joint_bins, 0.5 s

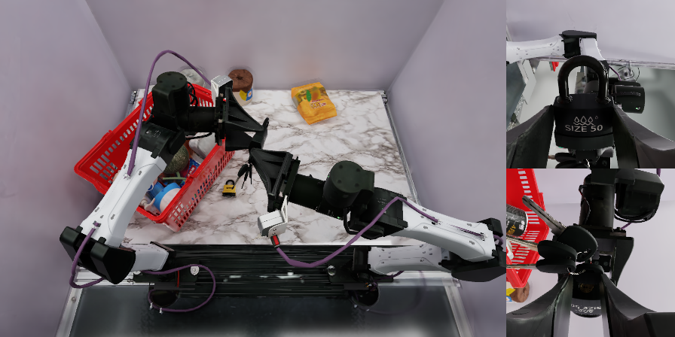R joints 76 61 73 -13 6 -89, 144 31 448, 35 94 -3, 4 2 100, 25. L joints -24 76 84 -16 64 -84, 215 28 442, 3 -100 -8, 2 -8 100, 53. Camera -147 38 932, 49 -1 -87, 0 -100 1

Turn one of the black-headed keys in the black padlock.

116 120 99 173 115 128 0 128 128 127 130 128 126 29
